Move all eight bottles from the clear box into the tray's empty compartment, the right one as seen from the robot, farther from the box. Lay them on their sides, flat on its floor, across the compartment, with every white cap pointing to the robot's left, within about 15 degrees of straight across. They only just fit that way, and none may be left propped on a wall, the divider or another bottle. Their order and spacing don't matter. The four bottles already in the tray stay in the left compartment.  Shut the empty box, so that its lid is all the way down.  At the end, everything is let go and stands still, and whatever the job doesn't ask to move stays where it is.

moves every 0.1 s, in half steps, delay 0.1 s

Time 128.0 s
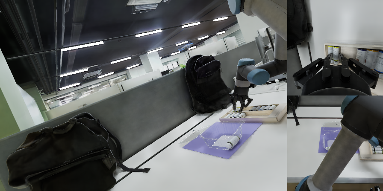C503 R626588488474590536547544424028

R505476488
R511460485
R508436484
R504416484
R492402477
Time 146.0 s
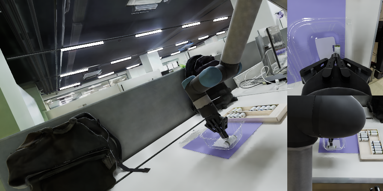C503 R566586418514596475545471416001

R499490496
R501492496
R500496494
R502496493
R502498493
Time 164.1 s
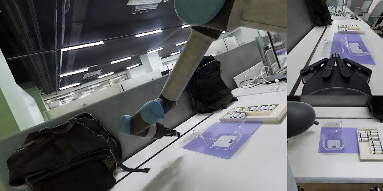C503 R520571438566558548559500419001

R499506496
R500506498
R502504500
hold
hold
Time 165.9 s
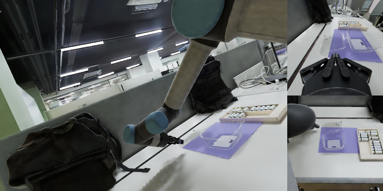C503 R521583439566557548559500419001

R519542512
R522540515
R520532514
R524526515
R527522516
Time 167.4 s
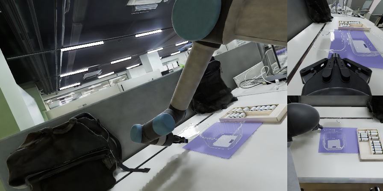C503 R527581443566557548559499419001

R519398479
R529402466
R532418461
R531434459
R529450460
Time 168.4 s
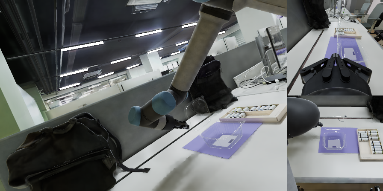C503 R535565434567557548559499419001

R525484461
R524486463
R526490463
R528492464
R530496464
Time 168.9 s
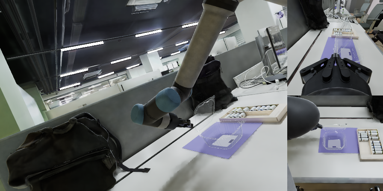C503 R539564429567557548559499419001

R532498463
R531498466
R531502468
R534506471
R534508473
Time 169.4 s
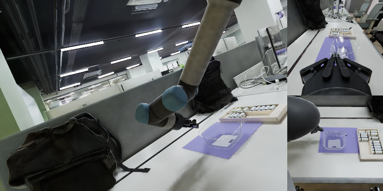C503 R544565424567557548559499419001

R537510474
R539512476
R536510479
R536512481
R536512481
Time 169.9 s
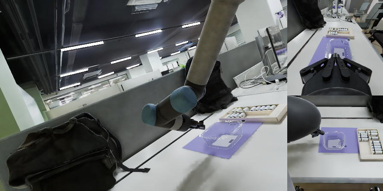C503 R549567420566557548559499419001

R539514482
R539514482
R541514482
R535512485
R536514487
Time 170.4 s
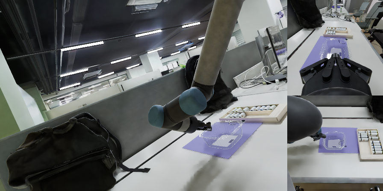C503 R555571417566557548559499419001

R536516489
R538518488
R534516489
R531516492
R527516493
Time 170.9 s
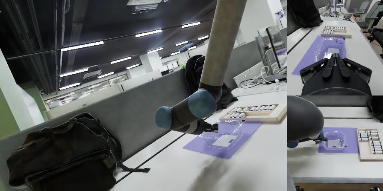C503 R559574415566557548559499419001

R519514495
R514512499
R510508500
R508506500
R506492499
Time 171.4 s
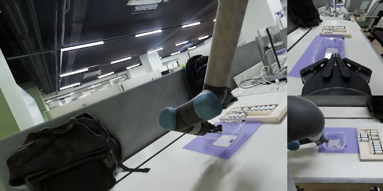C503 R561575415566557548559500419001

R503482497
R496448493500500500540
R488418486500500500540
R476384479500500502540
R465358474500500502540
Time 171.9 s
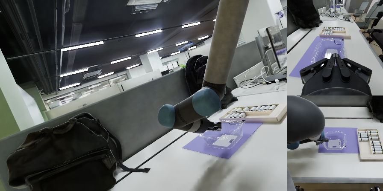C503 R560567414566557548559499419024

R469382477500500502540
R475414484502500501540
R485446489502500501540
R490470494502500501540
R495482497500500502529
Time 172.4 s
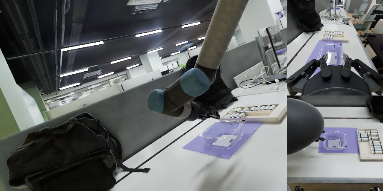C503 R557556411566557548559499419076

R496488499500500502514
R498490500
R498494500
hold
hold
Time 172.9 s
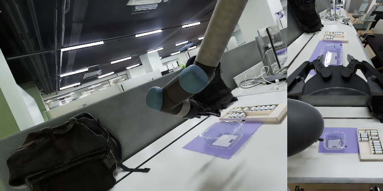C503 R557554411566558548559500419085

hold
hold
hold
hold
hold
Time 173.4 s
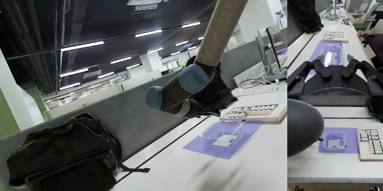C503 R557554411566558548559500419085

hold
hold
hold
hold
hold
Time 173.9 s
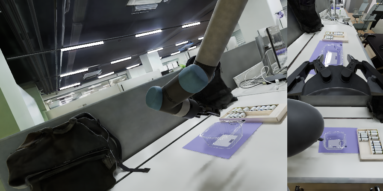C503 R557554411566558549559500419085

hold
hold
hold
hold
hold
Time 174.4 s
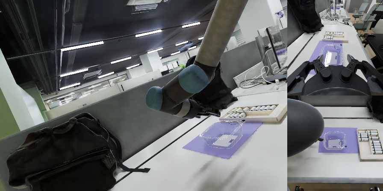C503 R557554411566558548559500419085

done
